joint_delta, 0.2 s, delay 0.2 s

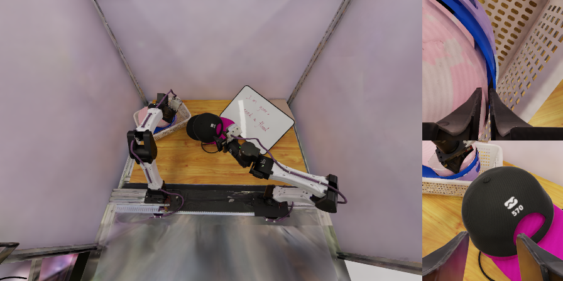R joints 65 59 50 8 28 -2, 227 -16 327, 79 61 -1, 61 -79 5, 43. L joints -1 111 95 -42 4 31, 472 302 126, 52 -8 -85, -48 -85 -21, 5. Camera -175 4 953, 51 3 -86, 2 -100 -2

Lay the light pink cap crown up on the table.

R500500500501500500499 L500495500501519501495
